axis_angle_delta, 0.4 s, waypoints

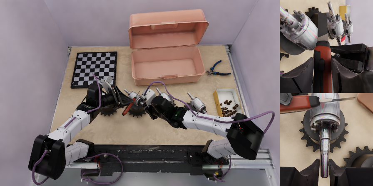R 225 -1 97, 54 57 -62, 74 -67 3, 16. L 247 95 151, 46 -79 -41, -4 -48 88, 31. Camera -145 12 977, 47 3 -88, 2 -100 -3

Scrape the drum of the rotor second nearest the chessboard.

right position: 0.0 0.0 0.0; gripper: 0.0
left position: -2.8 -2.6 -0.5; rotation: 0.12 0.33 -0.94 6.8; gripper: 0.0
